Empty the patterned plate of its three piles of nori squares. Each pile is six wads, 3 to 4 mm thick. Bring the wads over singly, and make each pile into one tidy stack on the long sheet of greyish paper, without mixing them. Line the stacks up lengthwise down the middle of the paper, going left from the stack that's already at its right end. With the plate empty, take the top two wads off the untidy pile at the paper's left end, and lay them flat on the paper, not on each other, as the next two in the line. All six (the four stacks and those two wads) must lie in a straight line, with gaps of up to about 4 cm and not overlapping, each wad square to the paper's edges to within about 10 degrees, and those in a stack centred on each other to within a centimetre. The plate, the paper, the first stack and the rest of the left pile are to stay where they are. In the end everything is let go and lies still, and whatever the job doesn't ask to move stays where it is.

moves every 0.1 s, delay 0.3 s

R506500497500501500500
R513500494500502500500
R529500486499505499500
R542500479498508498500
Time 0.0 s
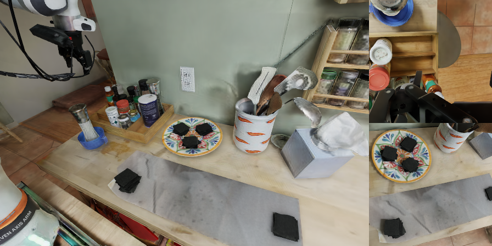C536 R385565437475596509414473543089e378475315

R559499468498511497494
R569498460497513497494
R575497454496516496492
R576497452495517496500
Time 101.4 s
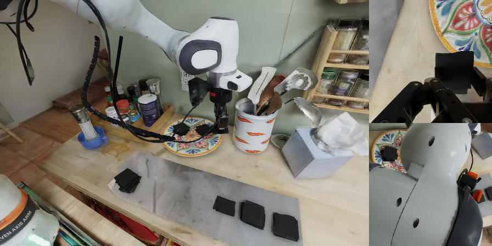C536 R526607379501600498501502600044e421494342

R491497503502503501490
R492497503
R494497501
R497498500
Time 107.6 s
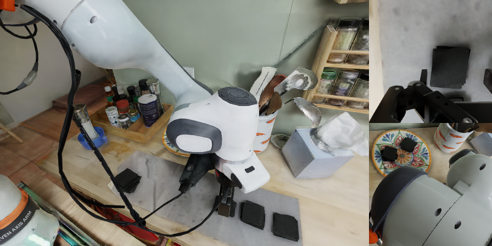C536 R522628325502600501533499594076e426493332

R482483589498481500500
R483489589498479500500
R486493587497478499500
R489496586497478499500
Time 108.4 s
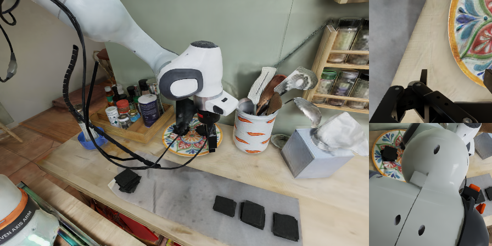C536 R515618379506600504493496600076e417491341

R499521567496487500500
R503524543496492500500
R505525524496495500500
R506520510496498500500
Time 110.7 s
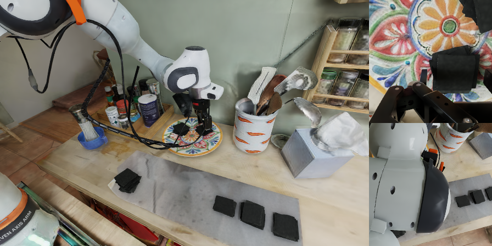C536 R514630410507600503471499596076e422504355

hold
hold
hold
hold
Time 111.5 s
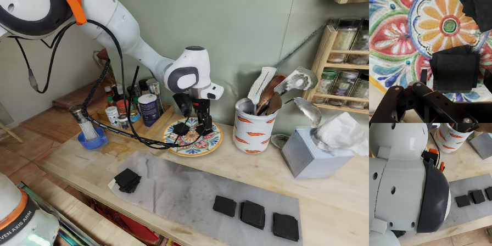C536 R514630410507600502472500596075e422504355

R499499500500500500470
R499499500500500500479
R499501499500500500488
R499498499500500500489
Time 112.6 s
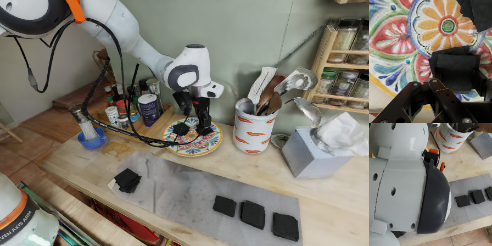C536 R513627410506600502474499596045e422502354

R523467436499518503490
R523478433499518504490
R515489446500515503490
R508496462501512503490
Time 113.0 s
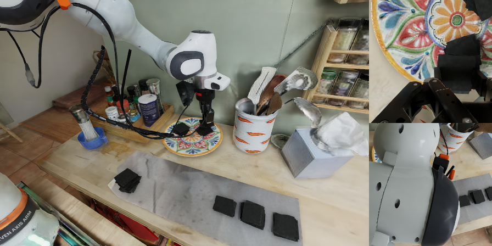C536 R519614398503600500489500599045e421498349

R500499481501507502490
R496499494502504501490
R494499501502502501490
R494498502
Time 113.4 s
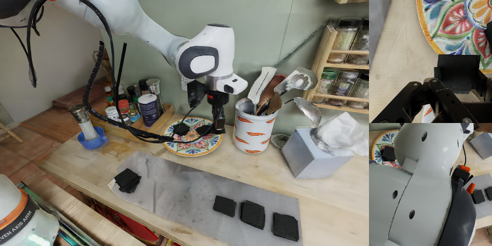C536 R524612383501600498502502600045e422496345

R495498502
R495498502
R495498502
R496498501
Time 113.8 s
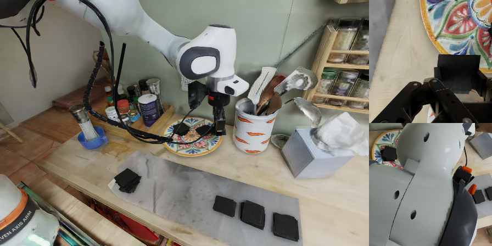C536 R524612383500600499503501600045e422496345

R498499499
hold
hold
hold
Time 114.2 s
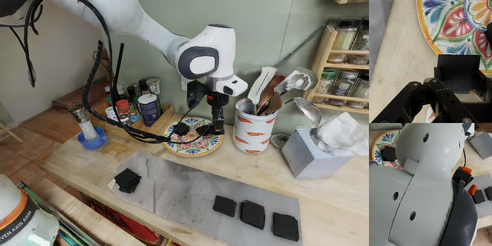C536 R523611383499600500504500600045e422496344

hold
hold
hold
hold
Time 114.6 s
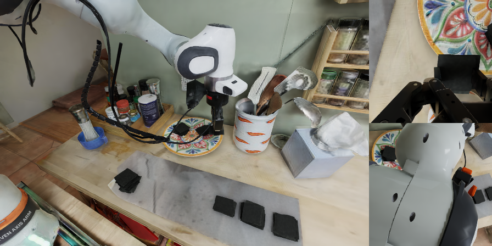C536 R523611383499600500504500600045e421495344

hold
hold
R501499493500501499490
R501497486500503499490
R500493468500506500490
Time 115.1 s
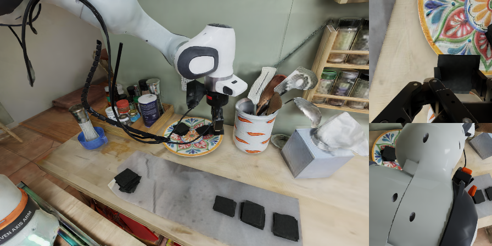C536 R523611383499600500504500600045e421495344

R498490454500509500490
R496487436501512500490
R494486423501514500490
R492489415501515500490
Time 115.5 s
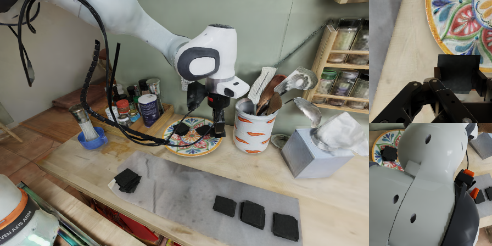C536 R524611376500600499508501600045e421493342

R491492412501515500490
R490502413501514499490
R490511415500514499490
R491529428500512499490
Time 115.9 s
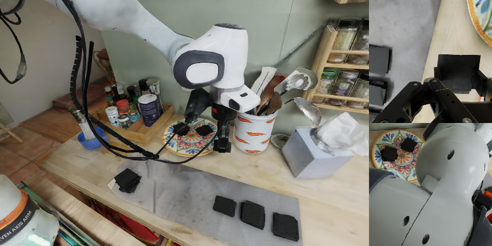C536 R523608347499600500525500597045e418488333

R493543441500510500490
R496549464500507500490
R501550480500505500490
R504543493
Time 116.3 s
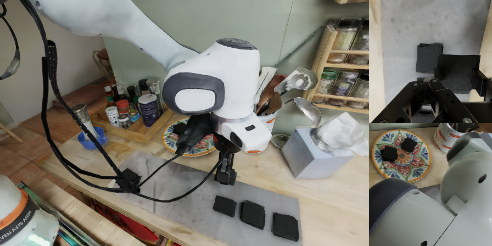C536 R520614326500600500536500593045e419487329

R506535500
R507525502
R507517502
R508510501
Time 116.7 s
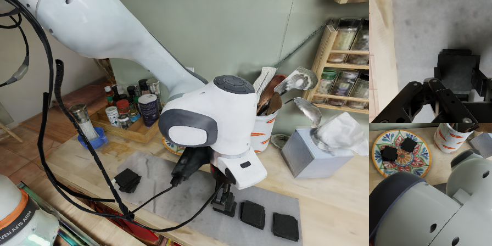C536 R518627321499600500541500591045e424491330

R508505501
R508503501
R508503502
R508503502
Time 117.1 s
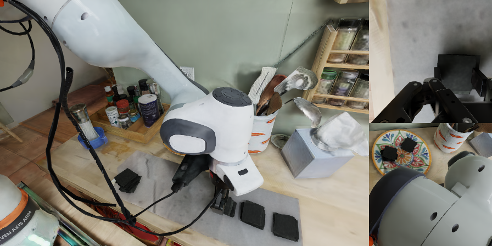C536 R518630320499600500541500591045e426492331

R508503502
R508503501500500499531
R506502500500500500531
R504502500499500500530
R502501500499500500521
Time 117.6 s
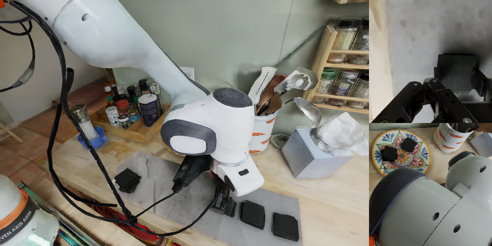C536 R519630321500600501541500591051e426493331

R500501501500500500512
hold
hold
hold
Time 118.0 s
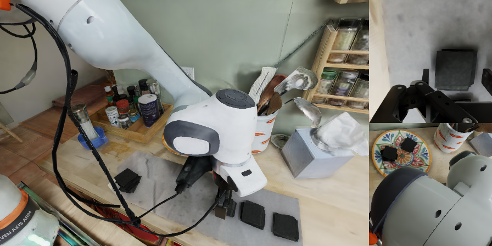C536 R520631321500600500540500592076e427493331

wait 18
R499492500
R499485501
R498474516499496500500
R495467530499493500500
R490468555498487501500
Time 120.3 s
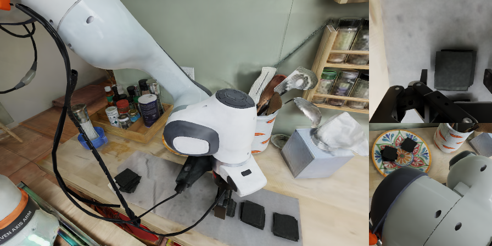C536 R520630321501600501541499591076e426493331

R486473573498482501500
R485482584497476500500
R485490587497472500500
R487496586496469500500
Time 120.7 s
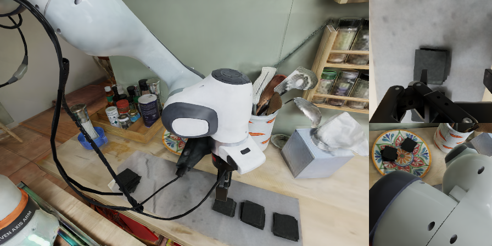C536 R520620339503600502526497596076e421489332

R492499585496466499500
R496501584496465498500
R498505584496464498500
R500512584495467498500
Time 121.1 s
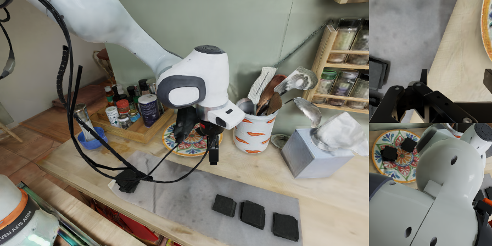C536 R515617368504600504496496600076e417489337

R501517585495470498500
R503525576495476499500
R504531567495481500500
R507534543494488500500
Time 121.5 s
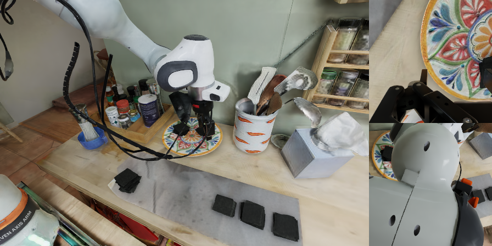C536 R512617391507600506468497595076e417492343

R510534523494492500500
R510528509495495500500
R510521503496497500500
R509515502497497500500
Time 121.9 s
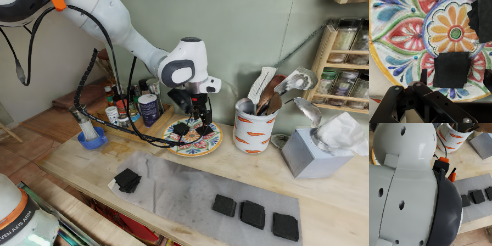C536 R511624408507600505455498589076e419498350

R509512502497497500500
R508511502497498500500
R507511502497498500500
R507511502497498500500
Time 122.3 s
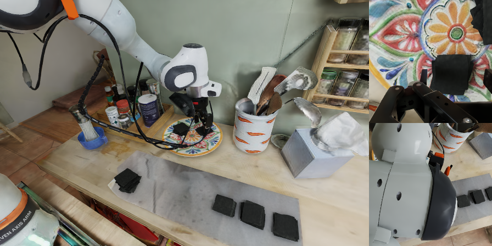C536 R511627409506600504454499589076e421501352

R506511501497498500500
R506511501497498500500
R506510501498498500500
R507510502498498500500
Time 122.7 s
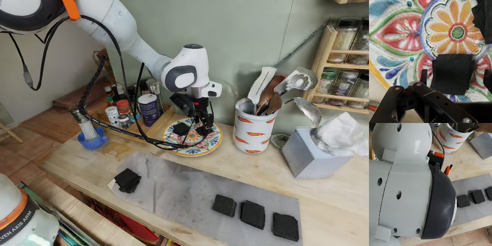C536 R512628409506600504454499589076e422501353

R507510502498498500500
R506510502498498500500
R505509502498498500500
R504507501
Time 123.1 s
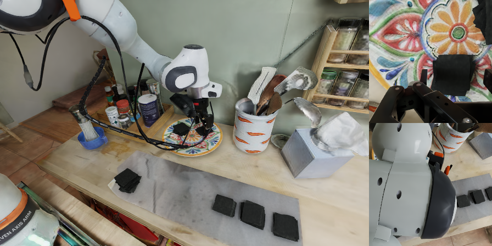C536 R512628408506600504454500589076e422502353

R503503500
hold
R499498499
R498497499
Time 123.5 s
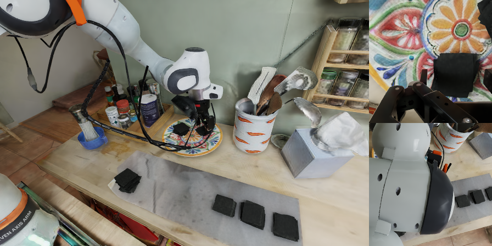C536 R513631409506600502453501588076e423504354

R497498499
R497498499
R497498499
R498498499
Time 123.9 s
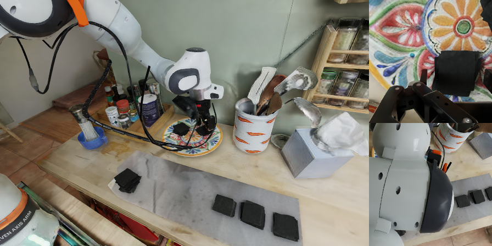C536 R514631409506600502452501588076e423504355

R498498499
R498498499
R498498499
R498498499
R498499499
R498499499
R498500499
R498501499
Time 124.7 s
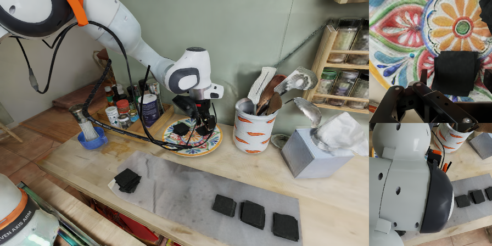C536 R514630409506600502452501588076e423504354

R498501498
hold
hold
hold
hold
